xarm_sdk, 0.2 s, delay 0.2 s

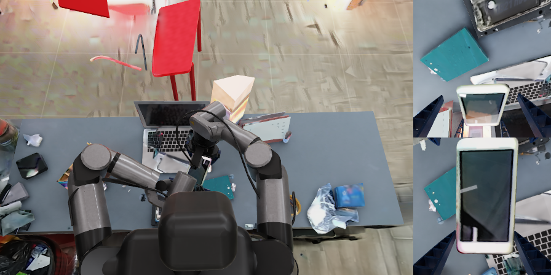R 411 -39 158, -23 8 -97, 34 94 0, 82. L 294 3 178, 28 -11 -95, 34 94 -1, 101. Camera 0 -45 1351, 39 -1 -92, -3 -100 0
right.set_servo_cartesian([411.1, -38.8, 157.8, -179.8, -14.0, 160.3])
right.set_gripper_position(692)
left.set_servo_cartesian([294.1, 3.4, 178.1, -179.6, 17.7, 160.5])
left.set_gripper_position(848)

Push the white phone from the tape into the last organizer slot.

right.set_servo_cartesian([411.2, -38.8, 158.0, -179.8, -14.0, 160.3])
right.set_gripper_position(349)
left.set_servo_cartesian([301.0, 1.8, 164.8, -180.3, 18.0, 159.9])
